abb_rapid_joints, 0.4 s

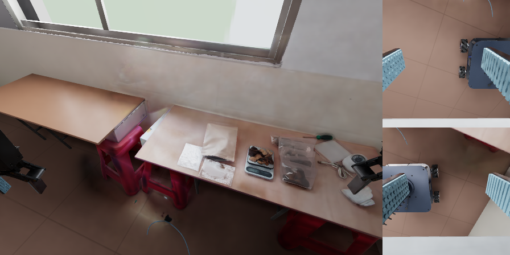R joints 29 4 -114 106 115 33, 329 -424 368, 0 3 -100, -2 -100 -3, 84. L joints -22 6 -110 80 -111 152, 363 445 315, -3 1 -100, 1 -100 -1, 84. Torso joints 135. Base. Camera 107 4 764, 75 -1 -66, -1 -100 0
T_ROB_R: MoveAbsJ [29.5,3.9,-113.8,106.3,115.3,32.6], vmax, fine, tool0;
T_ROB_R: g_MoveTo 84.4;
T_ROB_L: MoveAbsJ [-21.9,6.0,-110.1,79.9,-111.3,151.7], vmax, fine, tool0;
T_ROB_L: g_MoveTo 84.4;
Set_torso [135.0];
Set_base [0.0,0.0,0.0];

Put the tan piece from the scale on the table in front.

Set_base [20.0,0.6,2.0];
